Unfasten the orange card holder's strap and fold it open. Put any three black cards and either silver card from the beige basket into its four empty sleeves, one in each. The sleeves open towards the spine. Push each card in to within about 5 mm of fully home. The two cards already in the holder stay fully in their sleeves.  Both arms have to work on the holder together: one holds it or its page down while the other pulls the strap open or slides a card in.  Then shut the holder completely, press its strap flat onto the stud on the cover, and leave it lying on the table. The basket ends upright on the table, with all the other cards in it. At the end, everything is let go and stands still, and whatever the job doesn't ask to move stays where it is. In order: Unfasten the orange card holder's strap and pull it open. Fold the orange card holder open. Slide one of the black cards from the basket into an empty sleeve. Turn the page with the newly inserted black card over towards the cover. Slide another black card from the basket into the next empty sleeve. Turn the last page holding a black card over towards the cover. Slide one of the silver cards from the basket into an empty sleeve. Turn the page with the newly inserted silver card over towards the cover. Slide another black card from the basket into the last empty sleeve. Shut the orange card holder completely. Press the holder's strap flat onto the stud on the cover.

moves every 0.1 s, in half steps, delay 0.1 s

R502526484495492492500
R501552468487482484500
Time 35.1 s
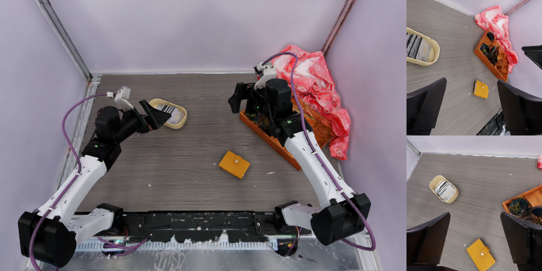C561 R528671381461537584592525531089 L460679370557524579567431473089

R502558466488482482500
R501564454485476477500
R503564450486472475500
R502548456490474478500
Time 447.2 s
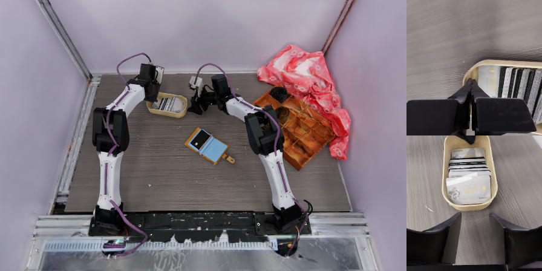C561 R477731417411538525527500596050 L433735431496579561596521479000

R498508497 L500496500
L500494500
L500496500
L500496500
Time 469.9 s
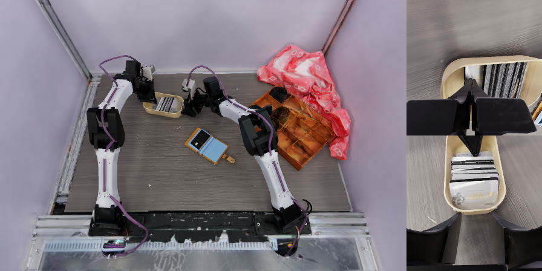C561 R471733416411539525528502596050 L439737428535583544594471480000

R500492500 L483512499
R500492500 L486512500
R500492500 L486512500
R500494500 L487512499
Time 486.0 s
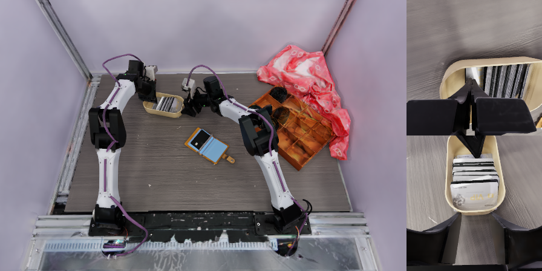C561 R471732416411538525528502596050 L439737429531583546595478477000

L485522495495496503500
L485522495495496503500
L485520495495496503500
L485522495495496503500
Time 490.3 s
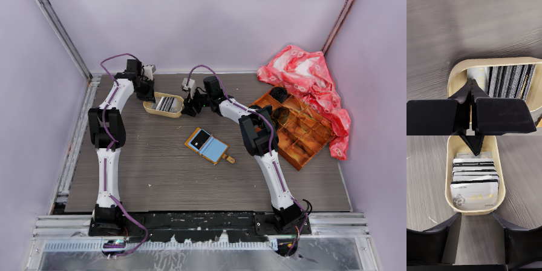C561 R471732416411538525528502596050 L436737429529584545595479479000

L505500497
L506500498
L508498497
L508498497
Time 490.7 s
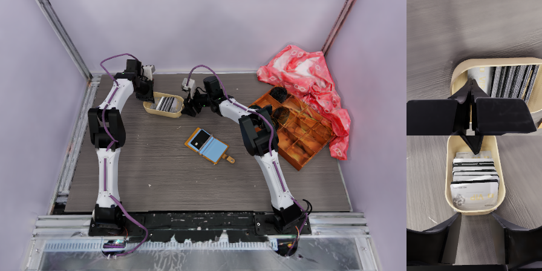C561 R471732416411538525528502596050 L435737429527585546596480479000

L508498497
L506490498
L502482499
L500474500
L499464503
L502466503
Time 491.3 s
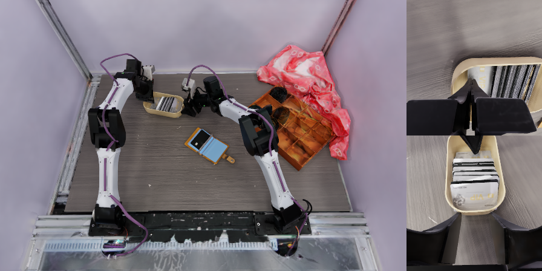C561 R471732416411538525528502596050 L435738428527586544596480480000

L503466505
L507464510507502496500
L508464512507502496500
L509464513508502495500
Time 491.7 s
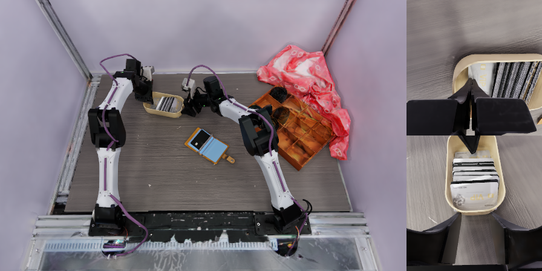C561 R471732416411538525528502596050 L434738427526587541596480481000

L510464515509502496500
L510464515511502495500
L510466515511502495500
L508468516511502495500
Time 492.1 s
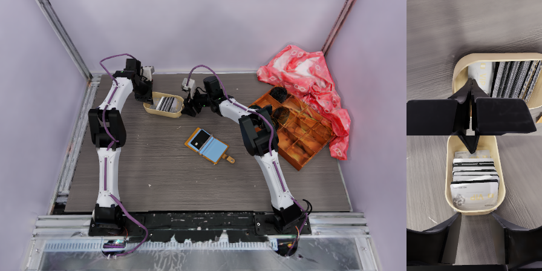C561 R471732416411538525528502596050 L434738427526588541596480481000

L508468516509502496500
L507468515509502496500
L506472513509502496500
L504488502
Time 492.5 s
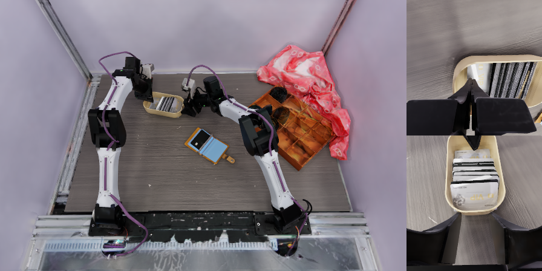C561 R471732416411538525528502596050 L435735429527586543596480480000

L503492501
L500492500
L500488500
L500488500
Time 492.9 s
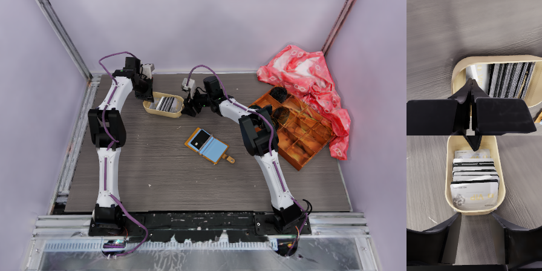C561 R471732416411538525528502596050 L435735429528585544596479479000

L500492500
L499496503
hold
L499506498
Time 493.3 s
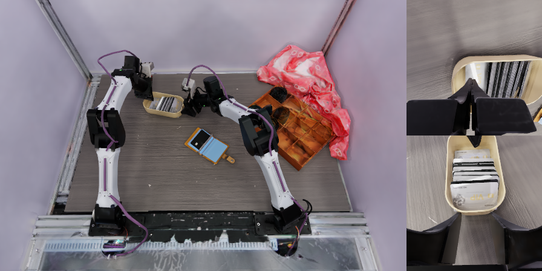C561 R471732416411538525528502596050 L435733429528585545596479479000

L499506498
L499506498
L499506498
L499506498
L499506498
L499506498
L499506498
L498504497496498498514
L497502495496498493509
L496502493496498493515
L496502493496498493505
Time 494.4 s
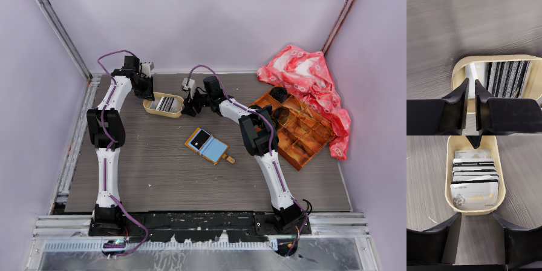C561 R471732416411538525528502596050 L435733429529584545595478479010

L498506494497498495513
L505510492496498498509
L506516491496498498506
L506518494
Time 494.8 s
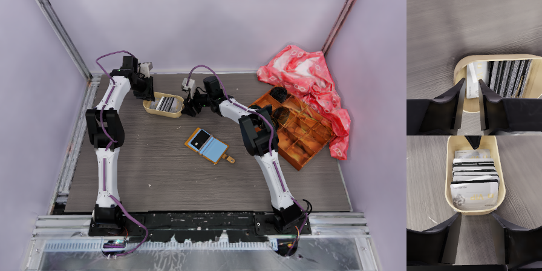C561 R471732416411538525528502596050 L434734428530585544595477479023

L505512497
L504502502
L504502502
hold
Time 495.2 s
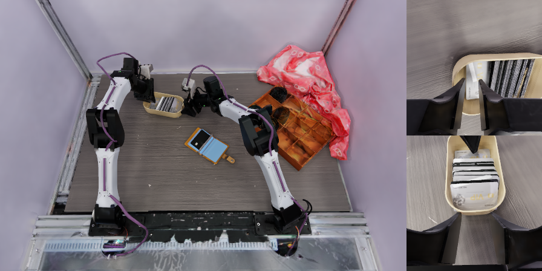C561 R471732416411538525528502596050 L435735428531585543595476479023

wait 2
L503506501
L502508499501500502500
L501510497
L497512495498500501500
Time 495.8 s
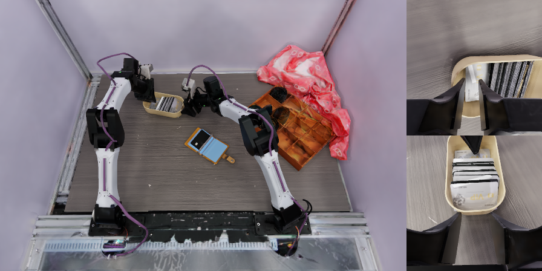C561 R471732416411538525528502596050 L435736429532584544595475480023

L497512495
L498514494496500498500
L502514492495500496500
L502516492495500492500
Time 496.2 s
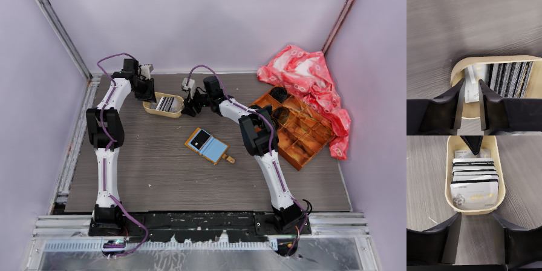C561 R471732416411538525528502596050 L436736429532583545594474479023

L505516492493500490500
L503514493494500487500
L501512494493500485500
L503514493492500484500
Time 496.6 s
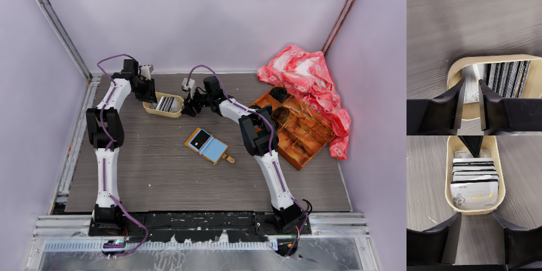C561 R471732416411538525528502596050 L437736428536582544593470479023

L504516495492500484500
L506516494492500484500
L508518495491500482500
L508520495491500482500
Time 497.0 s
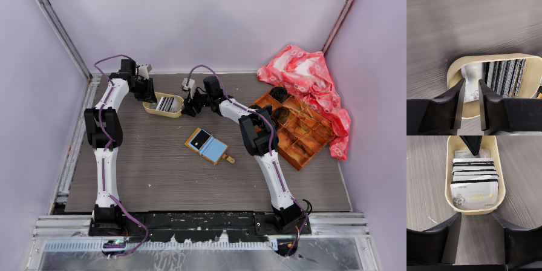C561 R471732416411538525528502596050 L437735428541580543591464480023

L507522496491500487500
L505524497492500488500
L503526498493500493500
L503526498494500494500
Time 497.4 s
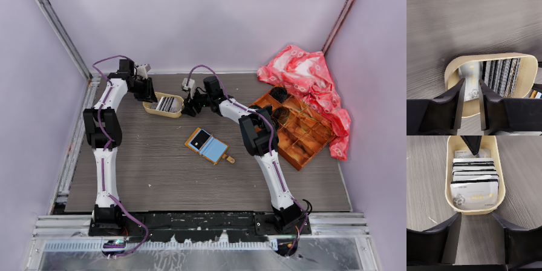C561 R471732416411538525528502596050 L438734428544579543590460480023

L501528497492500495500
L499526498493500497500
L499518498
L495516496
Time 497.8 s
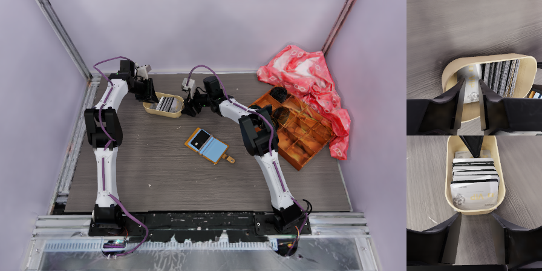C561 R471732416411538525528502596050 L439736428547578542588457480023

L494514494
L494514494
L493514493
L493514493
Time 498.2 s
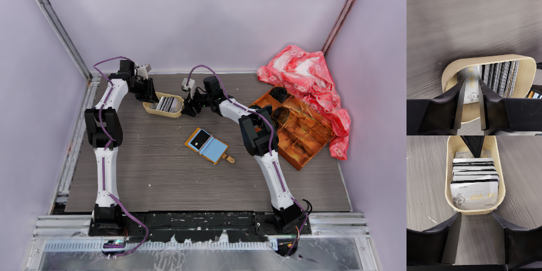C561 R471732416411538525528502596050 L439736428547578542588457481023

L493514493
L493514493
L493512493
L493512493
L494512494
L494512494
L496512493
L496510493
L497510495
L497510495
L497510495
L497510495
L497510495
L497510495
L497510495
L497510495
L497508495
L497508495
L498498497
L500488496
L500478496
L500468496
L500468496
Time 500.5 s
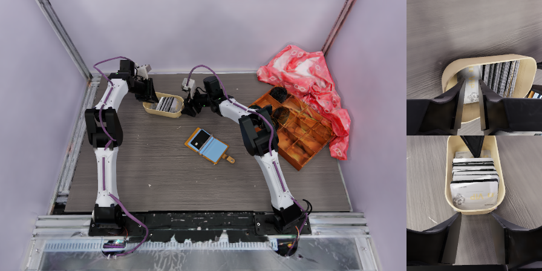C561 R471732416411538525528502596050 L439736428546579540588457482022

L502468499
L504468502
L506468506506502498500
L509468506508502497500
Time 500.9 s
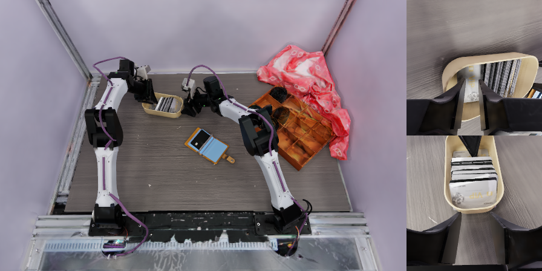C561 R471732416411538525528502596050 L438736427545580539589458483022

L509468506508502497500
L507468507508502497500
L507468507508502497500
L507470507506502498500
L507470507506502498500
L507470507508500497500
L509474513509500496500
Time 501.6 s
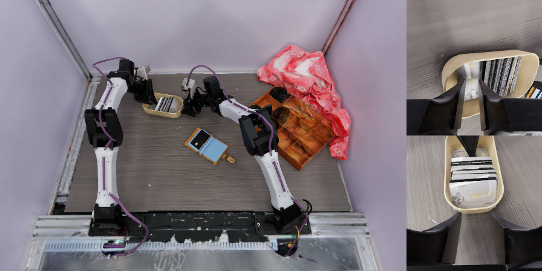C561 R471732416411538525528502596050 L437736425545582537589458484022

L507474515509500496500
L507474515509500496500
L507476515509500496500
L507476515509500496500
L508478512508500497500
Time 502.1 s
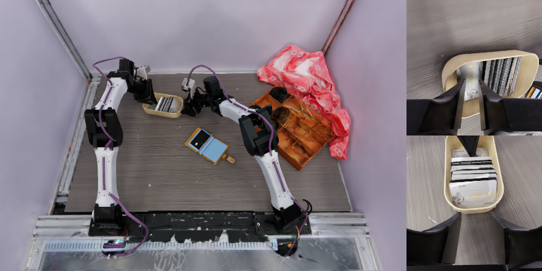C561 R471732416411538525528502596050 L437735426545581538589459483022

L507480507505502497500
L507484503
L506490501
L503494498
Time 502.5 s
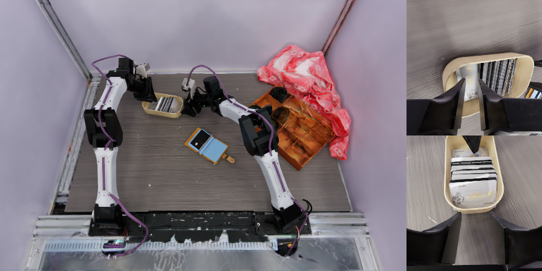C561 R471732416411538525528502596050 L438733428545579540589458482022

L502498496
L502500496
L502500496
L500502496
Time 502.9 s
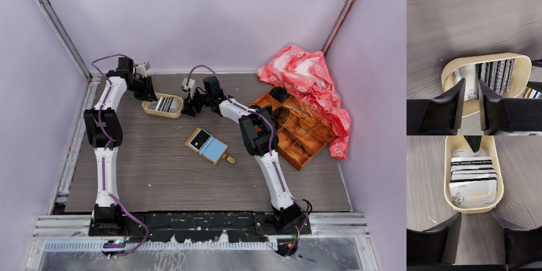C561 R471732416411538525528502596050 L438732428546579541589458481022

L500504496
L498504494
L500504496
L498504497
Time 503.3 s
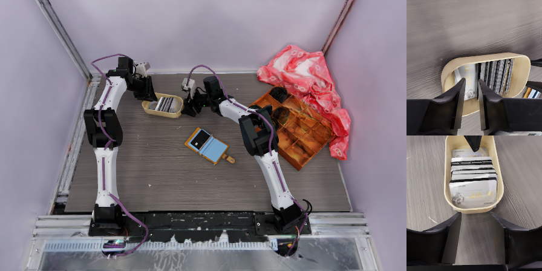C561 R471732416411538525528502596050 L438732428546579540589458481022

L499504498
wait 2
L497500495502496506500
L493500490503494512500
L490502492504494517500
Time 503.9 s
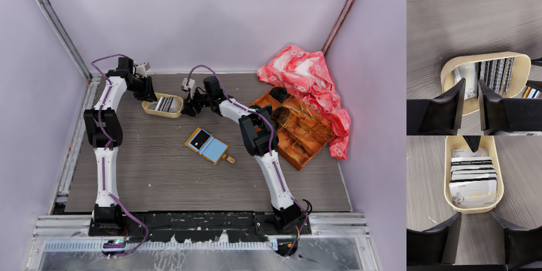C561 R471732416411538525528502596050 L438733426546580539589458482022

L484498505509494521500
L486502516511496524500
L489514512509498525500
L489520509507498526500
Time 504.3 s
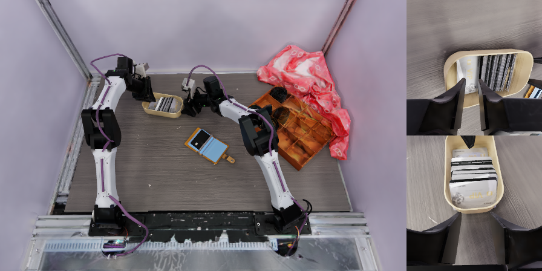C561 R471732416411538525528502596050 L436731426540582542592464483022

L488520508509500528500
L487516509510500530500
L485514510510500530500
L486510511511500524500
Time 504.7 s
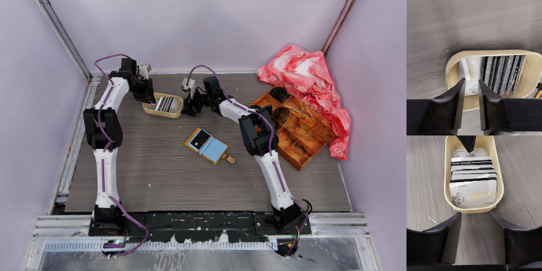C561 R471732416411538525528502596050 L435734425532585542595473483022

L489508512509500518500
L489508509507500515500
L490504511505500511500
L492504510507500510500
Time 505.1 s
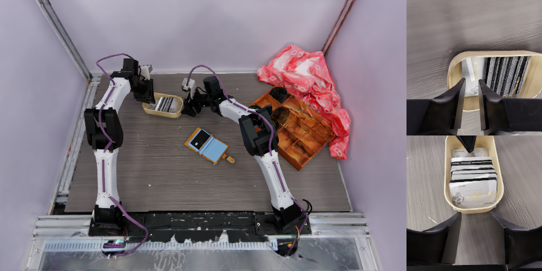C561 R471732416411538525528502596050 L435734426529585543596476483022

L494504509505500508500
L495504508505500508500
L499504506503500505500
hold
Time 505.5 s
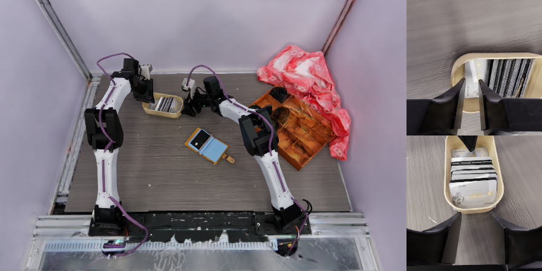C561 R471732416411538525528502596050 L434735427526585545596480482022

hold
hold
hold
hold
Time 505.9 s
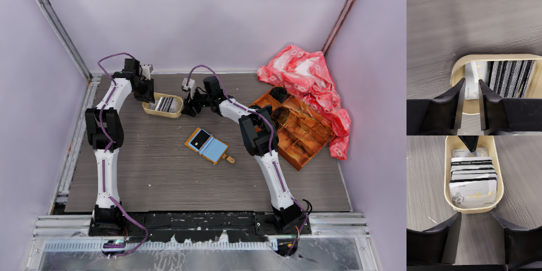C561 R471732416411538525528502596050 L434735427525585546597481482022

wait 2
L497502499500500504500
L497504499501502509500
L496508500503502512500
L498508501503502512500
L499510503502502511500
L500508504502500506500
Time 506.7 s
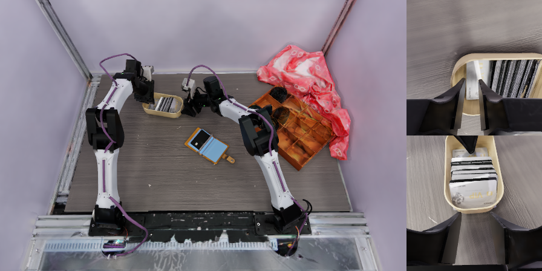C561 R471732416411538525528502596050 L434736426521586546597486481022

L499508506
L498510504
L499512503
L500514500
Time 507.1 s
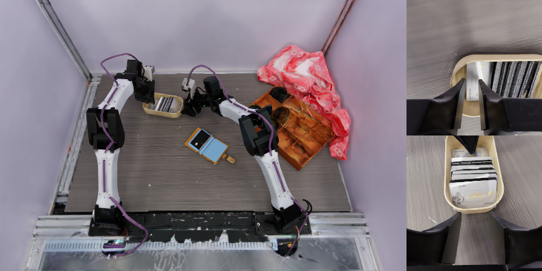C561 R471732416411538525528502596050 L433736427520586546597487481022

L499512503
L499510503
L500508500
L500510500
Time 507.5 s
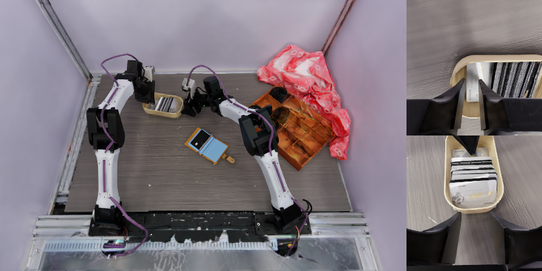C561 R471732416411538525528502596050 L433737427520586547597487481022

L500510500
L500508500
L500508500
L499508498
L499508498
L499508498
L499508498
L499508498
L500508500
L502510499
R497500499 L502512499
L502514499
R494500499 L503516498
R494500499 L502516496
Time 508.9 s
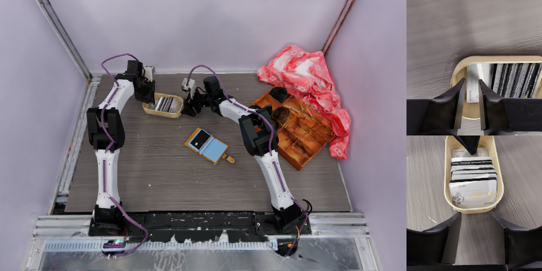C561 R471732416411538525528502596050 L434737427520586547597488481022

R493500500 L502516496
R493500500 L502514496
R493500500 L502512496
R493500500 L504512495497500495500
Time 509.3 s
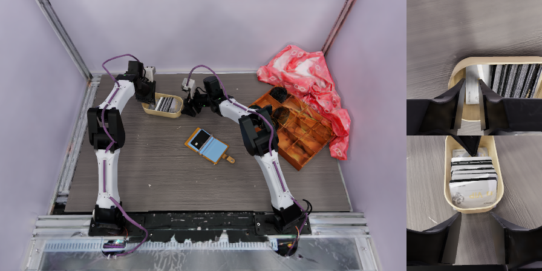C561 R471732416411538525528502596050 L434737427520586548597488481022

R493500500 L508512495496500493500
R493500500 L510512493495500489500
R496500500 L512510492494500487500
L515512490495500484500
R500500504 L515512490494500483500
